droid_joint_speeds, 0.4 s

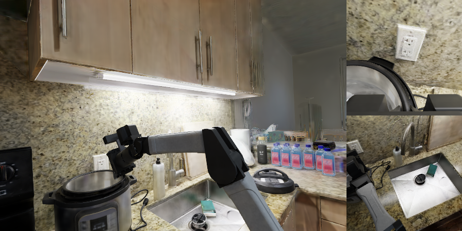R joints 12 121 115 -20 10 -4, 597 91 348, 91 0 -43, 7 -99 13, 14. Camera -46 402 576, 71 -71 1, -71 -71 -4

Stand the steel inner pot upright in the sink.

[-0.04, 0.10, 0.49, -0.26, -0.03, -0.03, 1.00]
